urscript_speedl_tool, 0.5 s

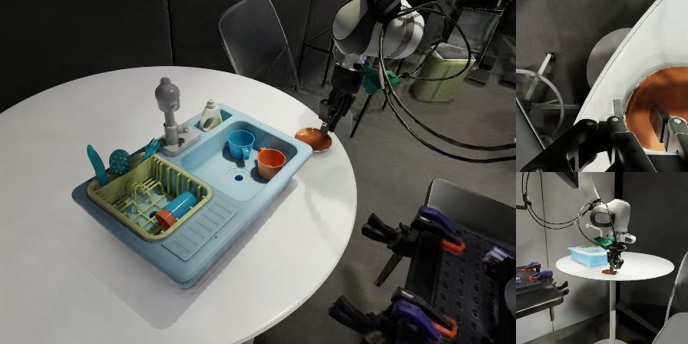R 234 493 704, -11 98 -15, -70 -18 -69, 28. Camera 524, 6 69 72, 100 -9 0

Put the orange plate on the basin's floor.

speedl(in_tool([0.001, 0.000, 0.000, 0.00, 0.00, 0.00]), a=5)
rq_move(171)
